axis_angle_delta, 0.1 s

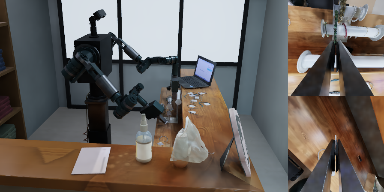R 472 -121 -87, 72 11 -69, 63 -51 58, 1. L 532 96 0, -1 7 -100, -6 100 7, 2. Camera 518 -1837 712, -10 93 -34, 99 10 0

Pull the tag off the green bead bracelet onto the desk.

right position: 2.0 -5.7 -1.7; rotation: -0.79 -0.18 0.58 13.8; gripper: 0.0
left position: 0.2 0.3 -0.2; rotation: 0.74 -0.12 0.67 0.5; gripper: 0.0
